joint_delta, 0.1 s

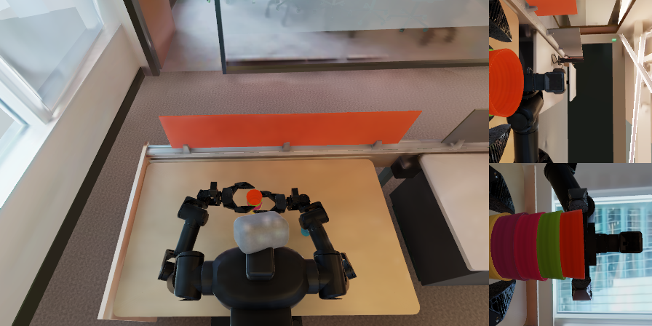R joints -8 -23 16 -100 -25 6 73, 383 10 265, 0 100 2, 100 0 -1, 75. L joints -9 25 -9 -116 27 24 -69, 382 -7 346, 0 -100 2, -100 0 -2, 92. Camera -135 28 1430, 55 2 -84, -1 -100 -2

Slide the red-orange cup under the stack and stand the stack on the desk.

R500500500500500500500459 L500500500500500500500501
